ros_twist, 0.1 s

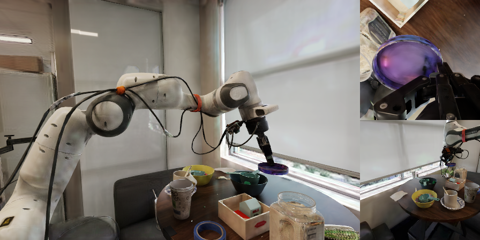R 740 -128 203, 21 -23 -95, 70 71 -2, 4. Camera 169 -554 402, 44 90 -6, 90 -44 -2

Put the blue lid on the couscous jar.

twist: {linear: {x: 0.002, y: -0.056, z: -0.014}, angular: {x: 0.00, y: 0.03, z: -0.03}}
gripper: {position: 0.000}
